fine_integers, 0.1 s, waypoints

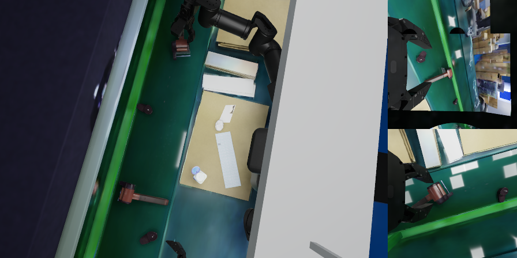R 510 -569 156, 12 5 -99, 95 -28 10, 73. L 374 454 242, 75 -31 -59, -37 -93 1, 108. Camera 297 104 1308, 4 -17 -98, -98 -22 0
50962,-56911,15606,24871,18642,1984,7305,37411,45426,24171,26011,-4939,13237,10780

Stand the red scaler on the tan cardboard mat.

51159,-58121,15097,24121,19165,1363,7157,37411,45426,24171,26011,-4939,13237,10780
